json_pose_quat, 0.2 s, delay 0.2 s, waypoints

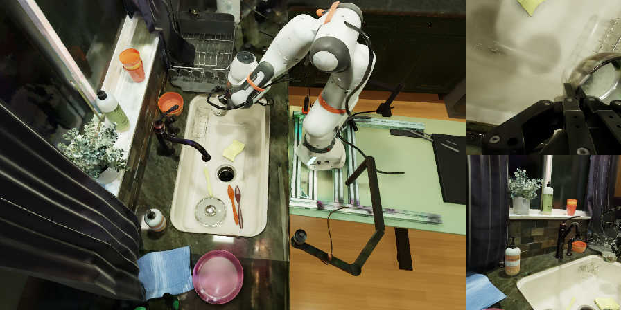R 418 -156 49, 22 -5 -97, 88 44 18, 4. Camera 261 698 1221, 7 -45 -89, -99 -14 -1
{"arm": {"position": [0.418, -0.156, 0.049], "rotation": [0.108, 0.526, 0.843, 0.040], "gripper": 0.004}}

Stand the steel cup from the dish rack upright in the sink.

{"arm": {"position": [0.426, -0.144, -0.031], "rotation": [0.108, 0.534, 0.838, 0.044], "gripper": 0.000}}
